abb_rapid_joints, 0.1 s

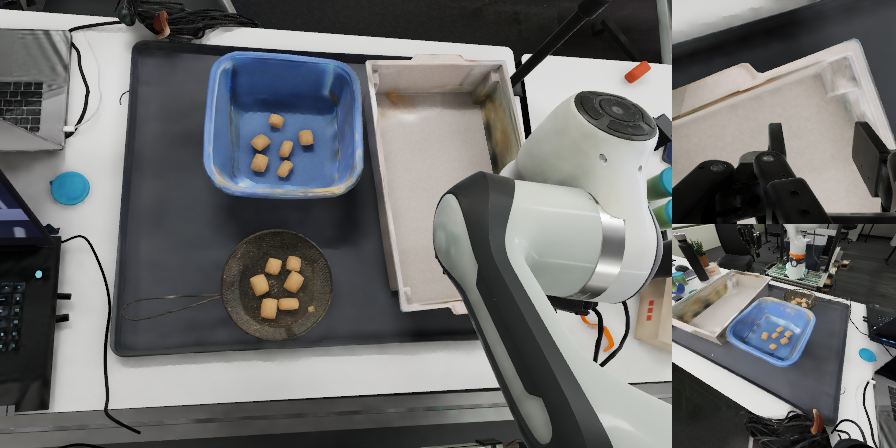R joints -6 -15 -5 -137 -5 109 7, 381 -93 226, -27 -1 -96, 28 96 -9, 40. Camera 299 200 855, 23 -16 -96, -3 -99 16
MoveAbsJ [-6.1,-14.9,-5.3,-137.2,-5.4,109.3,7.0], vmax, fine, tool0;
g_MoveTo 40.1;

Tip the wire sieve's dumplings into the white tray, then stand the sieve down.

MoveAbsJ [-4.8,-19.5,-1.7,-143.1,-3.8,114.0,17.8], vmax, fine, tool0;
g_MoveTo 39.7;
